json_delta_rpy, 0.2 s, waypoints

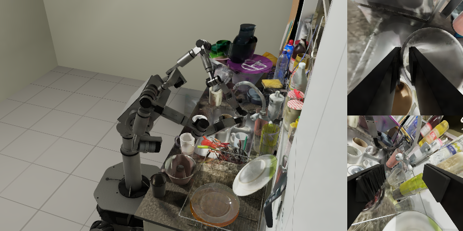R 724 -234 263, 59 77 -25, 65 -27 71, 65. L 775 222 43, 59 1 -80, 14 -99 9, 12. Base. Head -2 42. Camera 680 -1624 1236, -17 81 -56, 98 20 0

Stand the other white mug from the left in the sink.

{"right": {"rotation": {"roll": 0.0, "pitch": 0.0, "yaw": -0.1}, "grip": 0.89}, "left": {"position": {"x": 26.4, "y": -1.5, "z": -57.4}, "rotation": {"roll": -0.6, "pitch": 0.1, "yaw": -0.5}, "grip": 0.00}}
